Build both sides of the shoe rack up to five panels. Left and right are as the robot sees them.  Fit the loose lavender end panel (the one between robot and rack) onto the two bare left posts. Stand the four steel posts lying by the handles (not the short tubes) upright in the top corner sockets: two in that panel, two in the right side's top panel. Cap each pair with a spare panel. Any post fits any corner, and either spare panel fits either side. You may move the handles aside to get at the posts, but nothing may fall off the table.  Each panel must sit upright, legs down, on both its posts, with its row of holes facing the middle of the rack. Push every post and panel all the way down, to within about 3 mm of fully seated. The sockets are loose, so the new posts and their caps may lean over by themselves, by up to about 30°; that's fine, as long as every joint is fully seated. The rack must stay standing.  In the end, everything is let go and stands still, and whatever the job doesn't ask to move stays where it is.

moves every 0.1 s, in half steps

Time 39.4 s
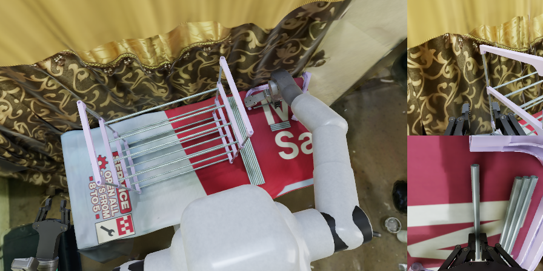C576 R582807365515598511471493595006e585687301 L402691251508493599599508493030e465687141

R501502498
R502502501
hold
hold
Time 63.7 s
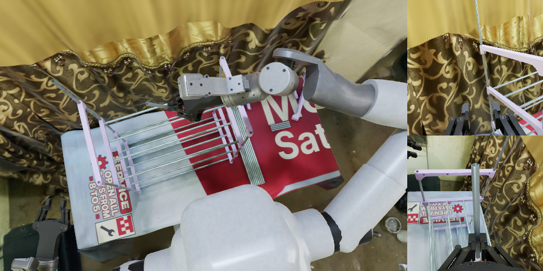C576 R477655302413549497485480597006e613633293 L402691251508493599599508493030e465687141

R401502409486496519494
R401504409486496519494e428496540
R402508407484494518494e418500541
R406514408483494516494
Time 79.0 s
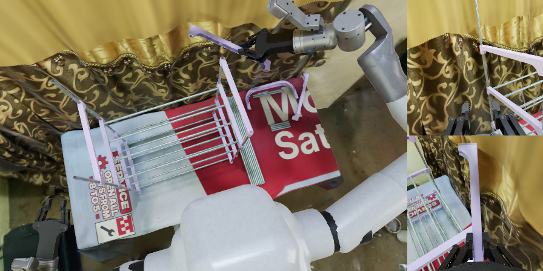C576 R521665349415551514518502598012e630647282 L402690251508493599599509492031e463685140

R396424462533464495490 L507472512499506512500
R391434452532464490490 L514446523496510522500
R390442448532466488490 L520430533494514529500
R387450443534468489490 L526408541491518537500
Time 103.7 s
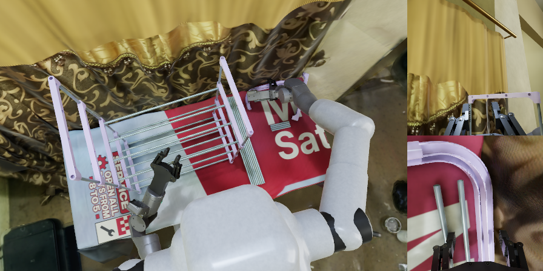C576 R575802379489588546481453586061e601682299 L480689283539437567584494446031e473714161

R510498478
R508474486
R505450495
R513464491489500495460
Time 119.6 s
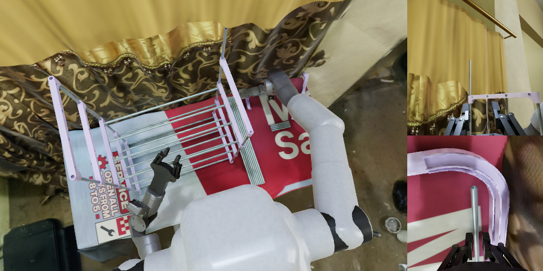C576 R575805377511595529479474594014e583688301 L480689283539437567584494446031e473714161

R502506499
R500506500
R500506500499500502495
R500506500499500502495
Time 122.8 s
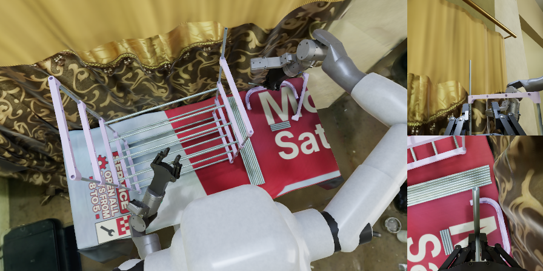C576 R556739356463593500493497600006e620650292 L480689283539437567584494446031e473714161

R459376463491500531495
R462378458491498531495
R463378454493496533495
R465382448493496533495
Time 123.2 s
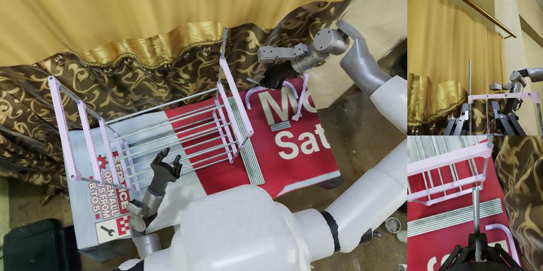C576 R548715346443582492491503600006e627647285 L480689283539437567584494446031e473714161

R468384443494496534495
R470386437494494534495
R472388432494492534495
R475392428496492534495
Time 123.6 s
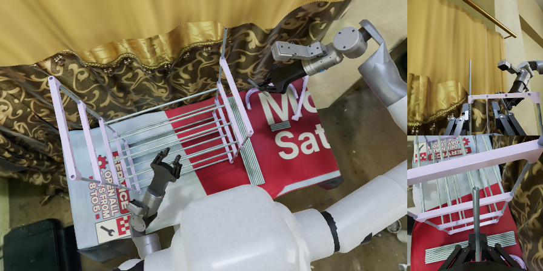C576 R541693332426565485485506599006e634648276 L480689283539437567584494446031e473714161

R478396425496492534495
R479398419498492535495
R478400417498490535495
R481408420499490533495
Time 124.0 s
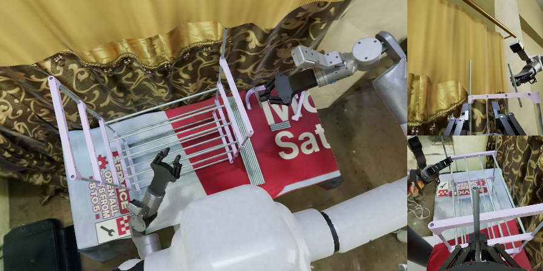C576 R537673316413544478477505597006e640651266 L480689283539437567584494446031e473714161

R483416422499492531495
R485430429498494529495
R487442436499494527495
R488460447500494523495
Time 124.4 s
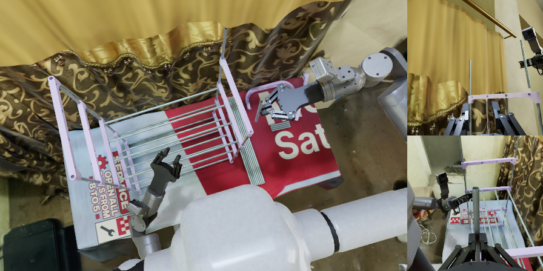C576 R534659302407525472472501596006e643654258 L480689283539437567584494446031e473714161

R490474454501494519495
R494498471499496510495
R496516484498500506495
R498514493
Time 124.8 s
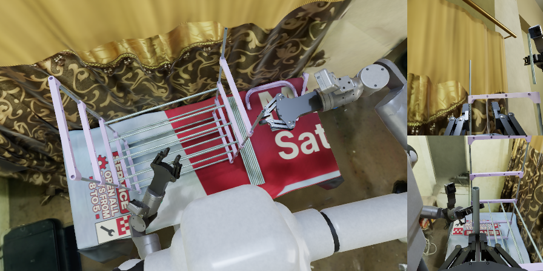C576 R532658296406518470469499595006e644655255 L480689283539437567584494446031e473714161

R499508498
hold
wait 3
R502506501e500500500
R502516501e501500498
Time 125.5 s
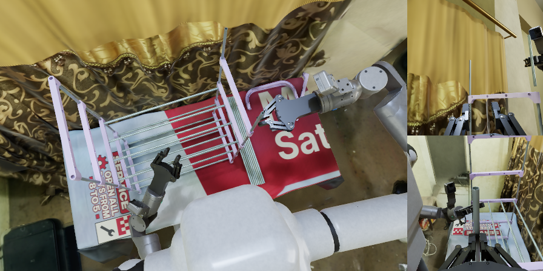C576 R532660296406518470470499595006e644656254 L480689283539437567584494446031e473714161

R504520501e501502496
R502510501e501502498
hold
hold
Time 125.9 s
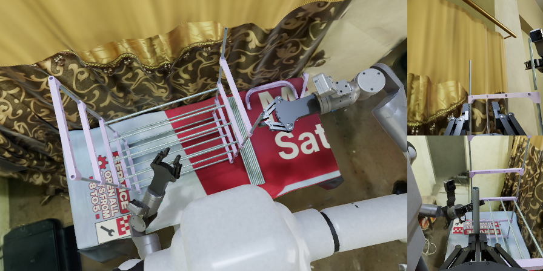C576 R533662296406518470470499595006e644656254 L480689283539437567584494446031e473714161

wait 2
R500502500
R499504498
R499508498
R500512500
R499514502
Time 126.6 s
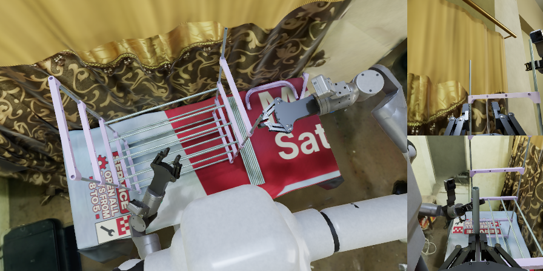C576 R532663296406518470470499595006e644656254 L480689283539437567584494446031e473714161

R499514502
R499510502
R500512500
R500512500
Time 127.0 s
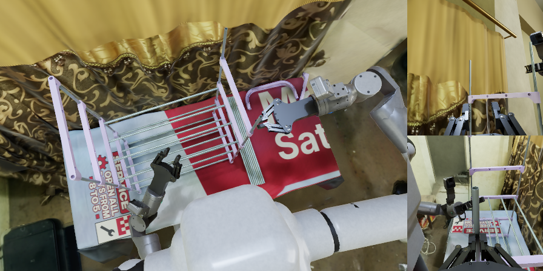C576 R532665296406518470470499595006e644656254 L480689283539437567584494446031e473714161

R500510500
R500506500
hold
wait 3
R500502500500500500516
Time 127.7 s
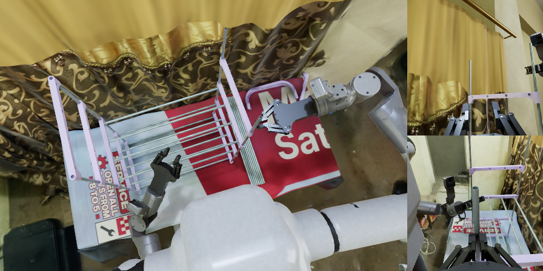C576 R533666296406517470470499595007e644656254 L480689283539437567584494446031e473714161

R500502500500500500516
R500502500500500500513
hold
hold
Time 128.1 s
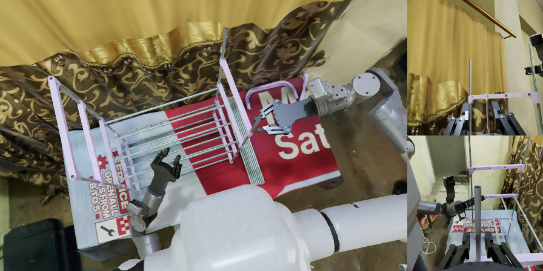C576 R533667296406518470470499595021e644656253 L480689283539437567584494446031e473714161

hold
hold
R515496506
R532492511
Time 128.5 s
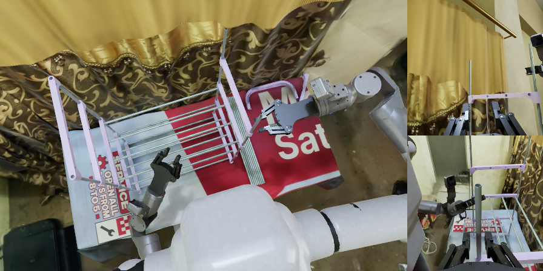C576 R534666297406517470469500595021e644656253 L480689283539437567584494446031e473714161

R535496529497506497500
R530504542493510494500
R516526561488516490500
R505546578485520487500
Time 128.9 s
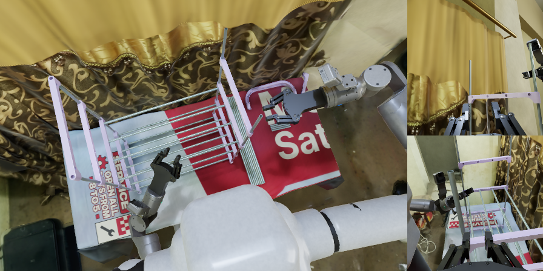C576 R539669307405520477478507597021e644656254 L480689283539437567584494446031e473714161

R493570591478526483500
R483582601474528482500
R480588600472530482500
R478592598473530480500
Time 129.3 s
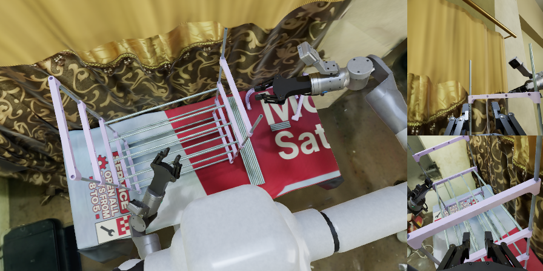C576 R536685327405530493501525597021e641653264 L480689283539437567584494446031e473714161

R488596594473530480500
R494598594473534478500
R513604587473538478506
R524606577473538478506
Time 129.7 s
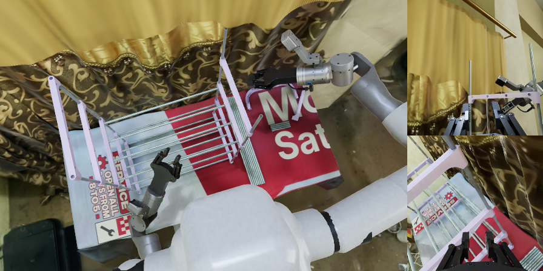C576 R536705346411544511531541586024e636652274 L480689283539437567584494446031e473714161

R548608564473540478500
R562602551477542479500
R580602540477544477500
R587602531477544477500
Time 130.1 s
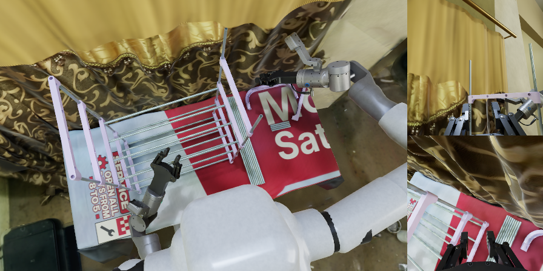C576 R550726357426561528562546564026e635654275 L480689283539437567584494446031e473714161

R593600524479542477500
R593602518478542475500
R596602513478542475500
R593600508478540475500
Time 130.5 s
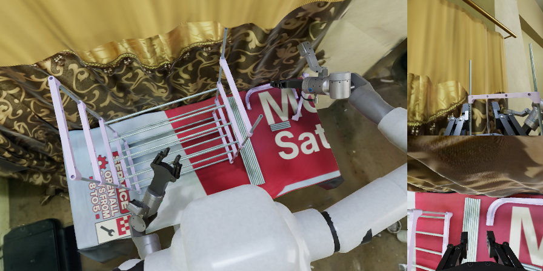C576 R569746362448577537585540534026e635655275 L480689283539437567584494446031e473714161

R596600505477542473500
R595600502477540473500
R596598498477538473500
R600596499477538471500
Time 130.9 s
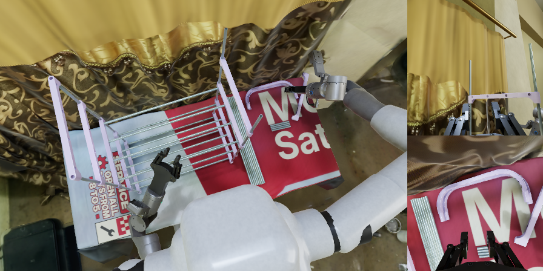C576 R589766362476591535597525501026e632658280 L480689283539437567584494446031e473714161

R599592497477538471500
R597590496477536473500
R580586498481528478500
R566584500485522481500
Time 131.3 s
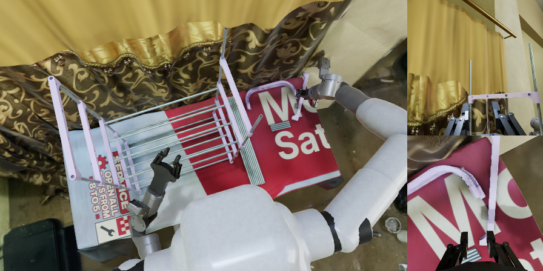C576 R607783362500597524597506476026e624664289 L480689283539437567584494446031e473714161

R544576500489514487500e463562521
R529568500494508492500e471564508
R511552497497506497500
R504538499
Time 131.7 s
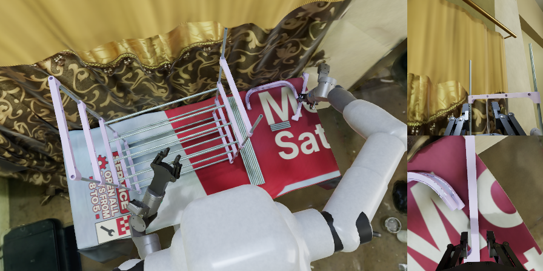C576 R613795362507598520596499470026e618674292 L480689283539437567584494446031e473714161

R497518503
R498506501e502512494
R497500503e504508493
hold
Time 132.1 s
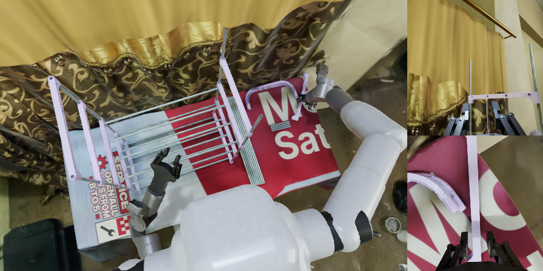C576 R613797362507598520595499470026e616676292 L480689283539437567584494446031e473714161

hold
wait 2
R499514504
R498526506
R498528501
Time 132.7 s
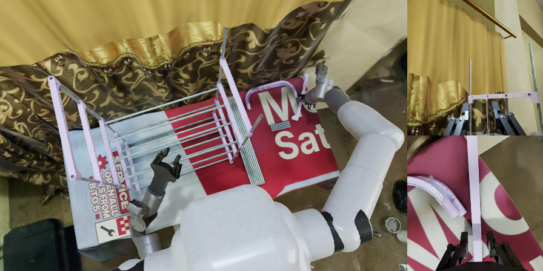C576 R612800363506598520595500470026e614679292 L480689283539437567584494446031e473714161

R499524502e490532493
R501520502e492532491
R498520499
R498516499
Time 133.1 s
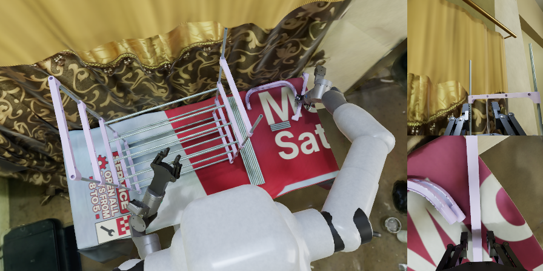C576 R613803364507598520595500470026e612684292 L480689283539437567584494446031e473714161

R498514501
R499512502
R500508500
R501508498e498516491
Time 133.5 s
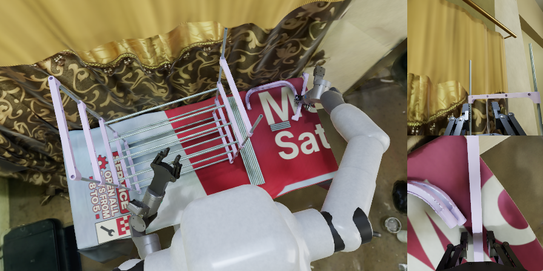C576 R613805364507598520596499470026e610685292 L480689283539437567584494446031e473714161

R500510500e496518493
R497510497499500502474
R498504499499500502474
R500502500499500502485
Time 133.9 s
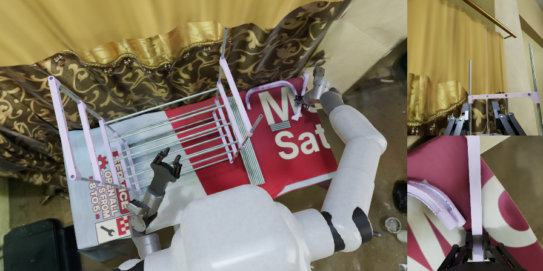C576 R613806364506598520596500471013e609687291 L480689283539437567584494446031e473714161

R500502500500500500488
R499502498500500500488
R499502498500500500488
hold
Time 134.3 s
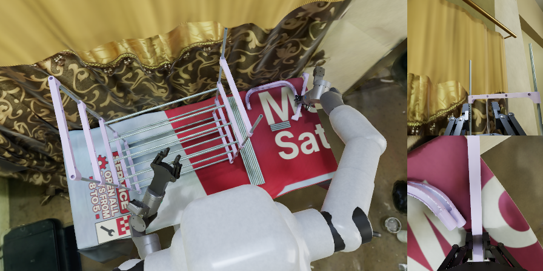C576 R613806364506598520596500470013e611686290 L480689283539437567584494446031e473714161

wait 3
R498464485
R498428472500498500490
R497440460504494501490
R492476441503492503490
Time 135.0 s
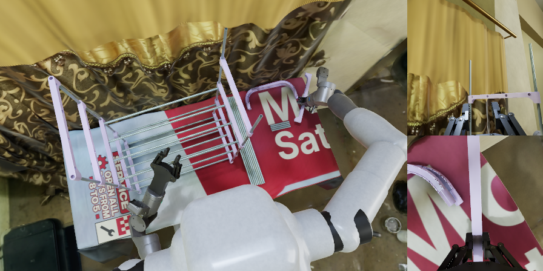C576 R612797358505598521596501473013e622679286 L480689283539437567584494446031e473714161

R493498423500492500490
R502500449
R500500450498494499490
R501498440500494500490
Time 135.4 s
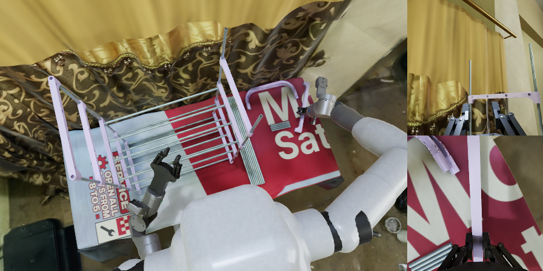C576 R611797346504598521597501477013e629675280 L480689283539437567584494446031e473714161

R501500423498494499490
R500500448
R500500450500496500490
R501498440502494499490
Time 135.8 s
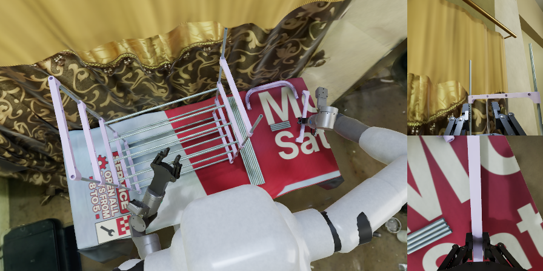C576 R611797335504598522598500480013e634671274 L480689283539437567584494446031e473714161

R500500421498492499490
R498500448
R500502450500496500490
R499502439502494499490
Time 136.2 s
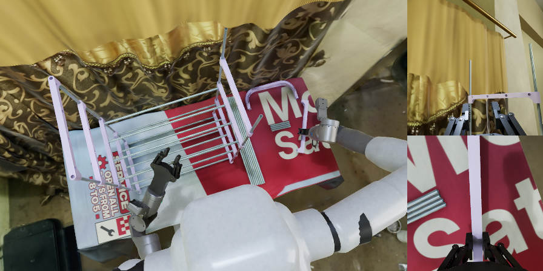C576 R610797323503597522599500485013e637668270 L480689283539437567584494446031e473714161

R500506421498492499490
R500530450
R502548480
R501544496
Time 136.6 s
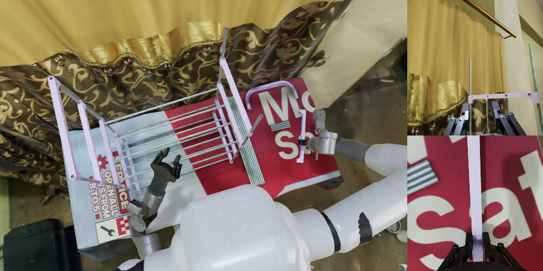C576 R610803315502598521599500488013e637669269 L480689283539437567584494446031e473714161

R503526497
R502516499
R500504500500500500515
R500496500500500500515
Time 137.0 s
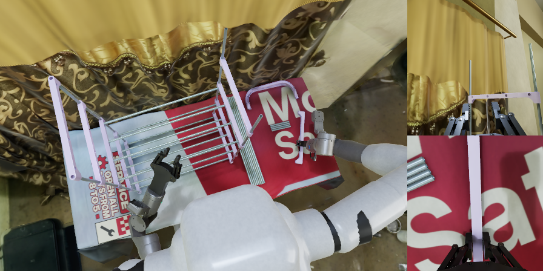C576 R610805315502598521599500488019e636671271 L480689283539437567584494446031e473714161

R502496507485502502513
R504498516468502503500
R502496536466500503500
R502498538470500504500
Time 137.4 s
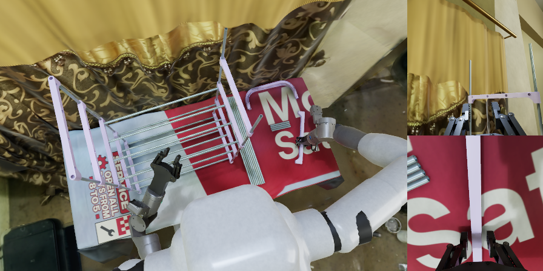C576 R610806315500600498599500488027e633673275 L480689283539437567584494446031e473714161

R502498528482502503500
R502498523487502502500
R500500515480502503500
R500500521480502503500
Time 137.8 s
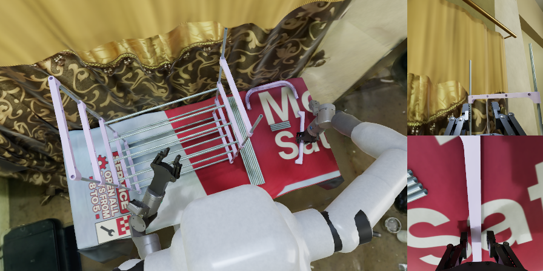C576 R611806317498599483599500487027e627677280 L480689283539437567584494446031e473714161

R500498521487500502500
R500502515
R500506508
R501506502501500498473
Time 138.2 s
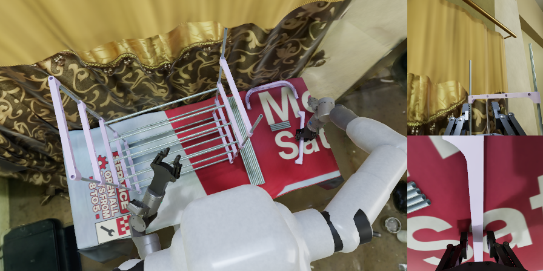C576 R611806320497598479599500487021e624680283 L480689283539437567584494446031e473714161

R502502501501500498473
R502500501500500500485
R502500501500502500488
R502500501500502500488
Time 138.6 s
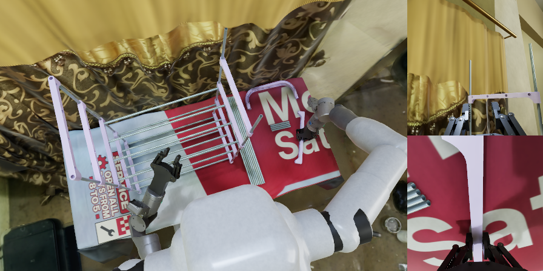C576 R611806320497598479599500487013e624680283 L480689283539437567584494446031e473714161

R502500501501500498488
hold
hold
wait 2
R502482501
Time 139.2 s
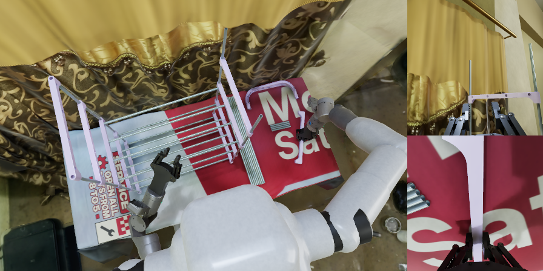C576 R611806319498598479599499487013e624679283 L480689283539437567584494446031e473714161

R502466501
R493442510505498504490
R482426520510494507490
R465422544524486511490
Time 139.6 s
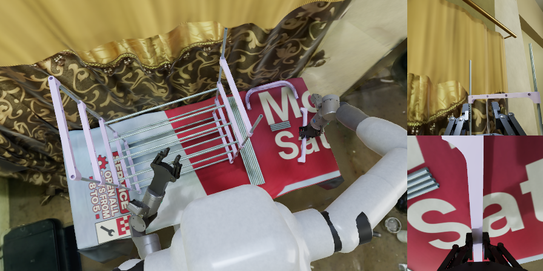C576 R610795322497599484600502490013e630672279 L480689283539437567584494446031e473714161

R449428560535478514490
R434438571543474518490
R433448574544472519490
R432456572546470521490
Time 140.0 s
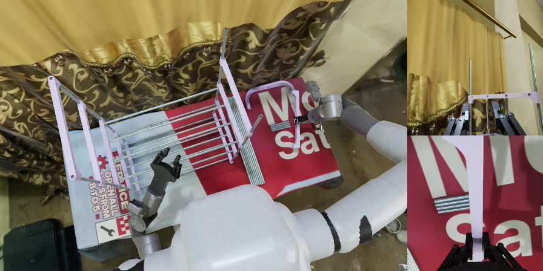C576 R598784336485598513598513512013e635666273 L480689283539437567584494446031e473714161

R432460572546470520490
R436458565544470519490
R435454560544468519490
R440446556545470517490
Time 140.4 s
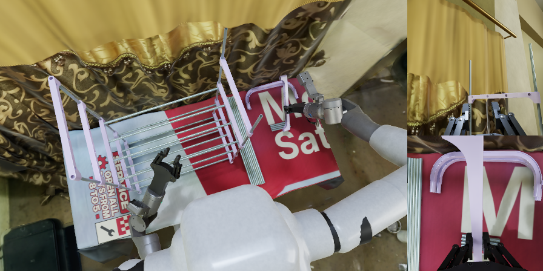C576 R587776349469588537592517536013e637665271 L480689283539437567584494446031e473714161

R440440549544470519490
R440430541544470519490
R445424538545470517490
R444412530544470519490
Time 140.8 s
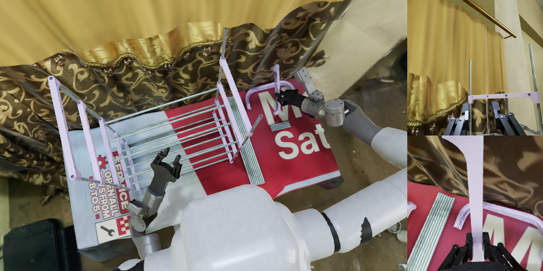C576 R572759359445563555577511563013e638664270 L480689283539437567584494446031e473714161

R446402528544472519490
R450392523545472517490
R449384517545470517490
R451378511548470516490
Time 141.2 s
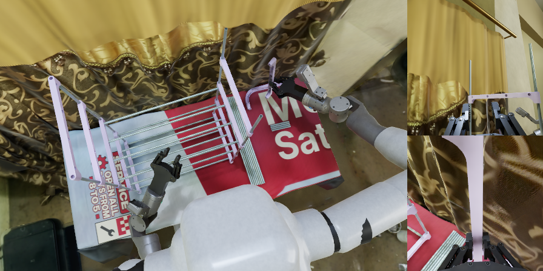C576 R561737362426536557560496580013e638663269 L480689283539437567584494446031e473714161

R452378509548472514490
R452378501549472512490
R454376495549470510490
R456374487550470508490
